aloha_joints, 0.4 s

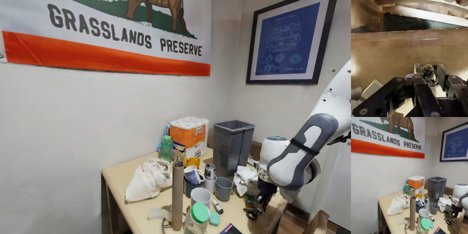R joints -5 13 -4 -152 2 164 -11, 415 -70 50, 0 0 -100, 3 100 0, 27. Camera 251 565 589, 76 -60 -23, -61 -79 2
[-0.086, 0.224, -0.074, -2.646, 0.039, 2.867, -0.188, 0.31]

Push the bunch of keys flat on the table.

[-0.085, 0.229, -0.076, -2.640, 0.039, 2.864, -0.186, 0.00]
